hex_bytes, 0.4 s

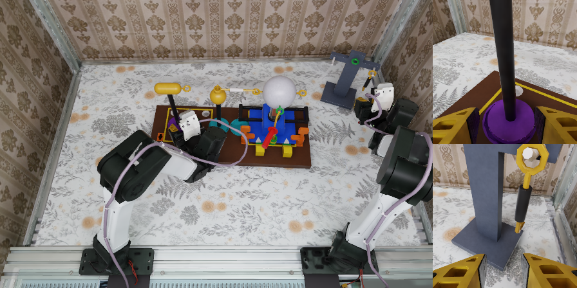R 447 843 635, -7 32 94, 99 -6 9, 27. L -137 873 576, -49 18 85, 87 1 50, 44. Camera 959, -2 87 50, 100 3 0

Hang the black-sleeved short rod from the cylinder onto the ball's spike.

75788C8317D37E3877B1C80080080080080080087D
